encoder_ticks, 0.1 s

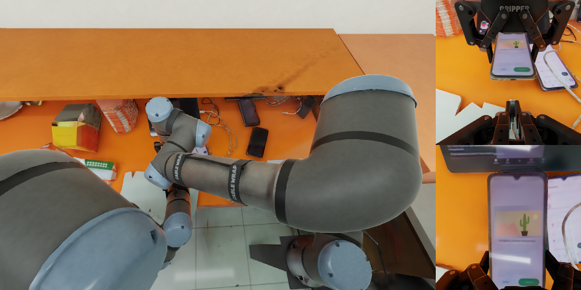R joints -29 -118 -97 -53 88 52, 432 132 54, 5 1 -100, 16 -99 0, 80. L joints -127 -117 -154 40 123 -34, 335 118 42, 75 12 -65, 16 -99 0, 10. Camera 71 -7 759, 48 -5 -87, -6 -100 3
1717,703,949,1440,3049,2635,80,604,713,299,2507,3452,1659,10

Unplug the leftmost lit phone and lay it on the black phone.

1721,709,946,1435,3049,2638,67,604,713,299,2507,3452,1659,0
